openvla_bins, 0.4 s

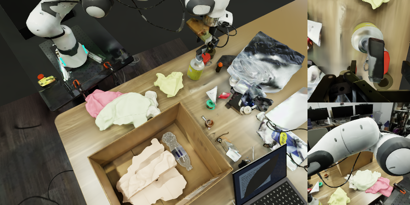R 261 -301 1044, 0 44 90, -56 -74 36, 68. Camera 1059, 0 -46 -89

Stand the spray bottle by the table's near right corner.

128 128 128 128 128 127 205
